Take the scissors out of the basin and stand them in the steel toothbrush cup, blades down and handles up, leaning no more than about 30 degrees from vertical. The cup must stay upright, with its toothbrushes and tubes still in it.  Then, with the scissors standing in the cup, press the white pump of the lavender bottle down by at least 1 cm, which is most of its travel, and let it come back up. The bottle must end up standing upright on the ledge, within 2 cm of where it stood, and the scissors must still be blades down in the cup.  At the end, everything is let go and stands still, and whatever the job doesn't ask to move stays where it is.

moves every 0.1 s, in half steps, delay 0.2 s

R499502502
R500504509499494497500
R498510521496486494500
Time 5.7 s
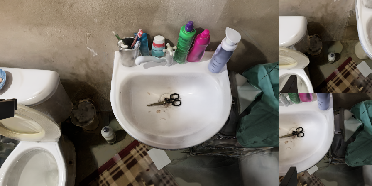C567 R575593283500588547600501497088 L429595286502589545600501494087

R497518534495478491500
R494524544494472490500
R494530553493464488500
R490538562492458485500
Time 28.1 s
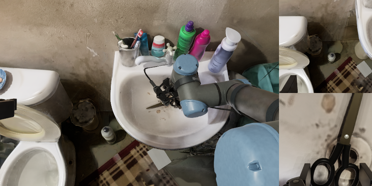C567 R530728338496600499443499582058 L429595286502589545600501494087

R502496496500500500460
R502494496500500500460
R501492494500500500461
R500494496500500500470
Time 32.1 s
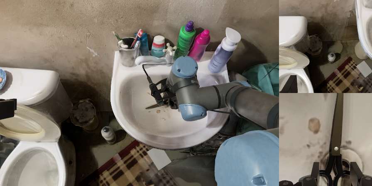C567 R524725336491600502458494591038 L429595286502589545600501494087

R494504499501506503500
R493506496501506503500
R494504499
R495506497500504500500
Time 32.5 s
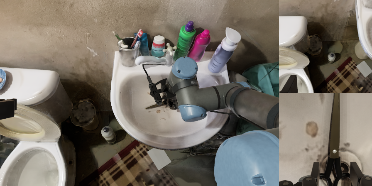C567 R523725336490599503462493592038 L429595286502589545600501494087

R495506497499504502500
R494506499499506502500
R495506497
R496508498
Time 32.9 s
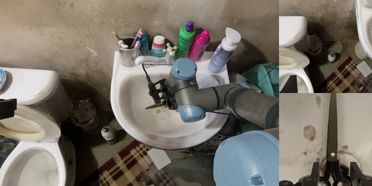C567 R522725336489599503464493593038 L429595286502589545600501494087

R498508499
R498510499
R498508499
R499508497
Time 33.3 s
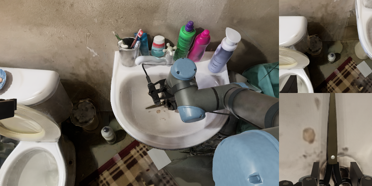C567 R522726336489599503465493594038 L429595286502589545600501494087

R498508499
R501508498
R499510497
R498508499
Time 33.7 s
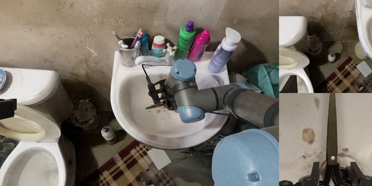C567 R522727336489599503465493594038 L429595286502589545600501494087

R499510497
R498508499
R498508499
R499506497500500500462
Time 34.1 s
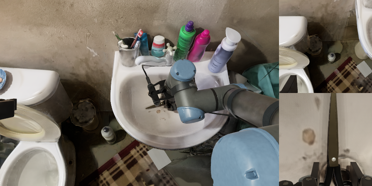C567 R522728336489599503465493594038 L429595286502589545600501494087

R500504500500500500462
R501504498500500500463
R500504500500500500478
R501504498500500500478
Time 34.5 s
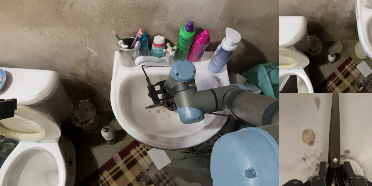C567 R522728336489599503465493594022 L429595286502589545600501494087

R500500500500500500478
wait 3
R500496500
R500490500
R504484500501506498490
R506480501502510496490
R513486500502524492490
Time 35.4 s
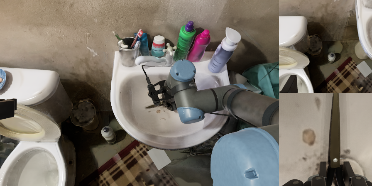C567 R522727336489599503466493594022 L429595286502589545600501494087

R520490501503532490490
R524496501504540488490
R526496502504540488490
R526498502504542488490
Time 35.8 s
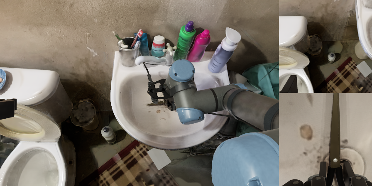C567 R525725336495600506480493598022 L429595286502589545600501494087

R527500500504542488490
R522502500504540488490
R520506501504536488490
R513510500502524492490
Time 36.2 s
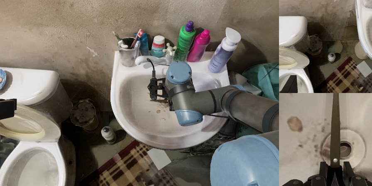C567 R530725336504600508506492599022 L429595286502589545600501494087

R509510500500514496490
R503508499
R500506500
R500504500500500500514
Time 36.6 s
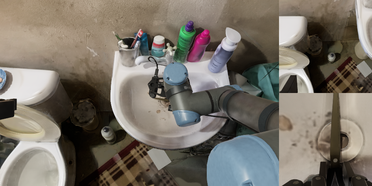C567 R532726336510599508520490597022 L429595286502589545600501494087

R500502500500500500514
R500502500500500500514
R500502500500500500508
hold
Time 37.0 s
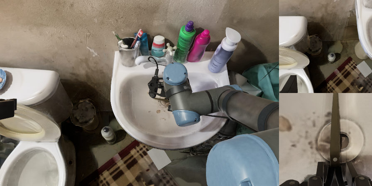C567 R532727336510599508521490597032 L429595286502589545600501494087

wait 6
R500492500
R498486499
R503480499500502504506
R505480498500506509506
R511484496500506513534
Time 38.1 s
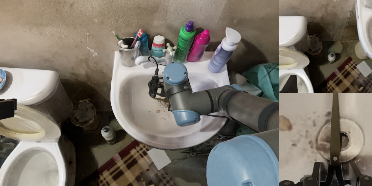C567 R532726336510599508521490597036 L429595286502589545600501494087

R513490497500506513529
R513494497499504511528
R510494498500504509515
R507494499500504509500
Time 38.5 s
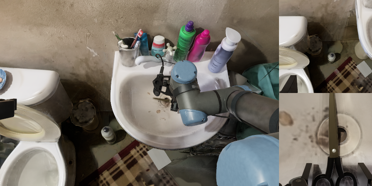C567 R534724336503600507525492597062 L429595286502589545600501494087

R506494501499502506500
R506496501499502506500
R505496498
R507496499501502507500
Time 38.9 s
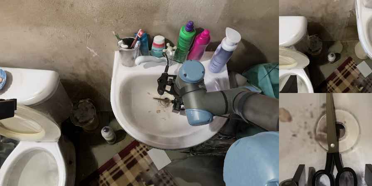C567 R535724335498600507527494596071 L429595286502589545600501494087

R505496498
R507498499499502506500
R505498498
R505498498500502504500
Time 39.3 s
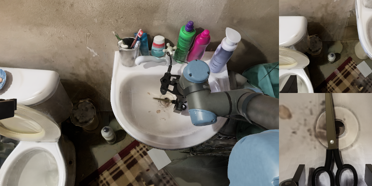C567 R536723335495600507528495596071 L429595286502589545600501494087

R505496498500502504500
R504496500
R504496500500502504500
R504498497
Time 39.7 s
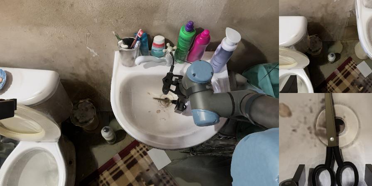C567 R537724335493600506530496595071 L429595286502589545600501494087

R505498498500502504500
R504498500
R504496500500502504500
R504496500
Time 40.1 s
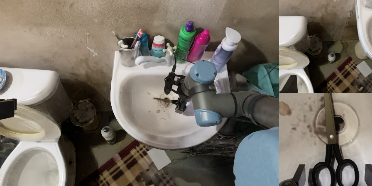C567 R538724335491599506531497595071 L429595286502589545600501494087

R503496499
hold
hold
hold
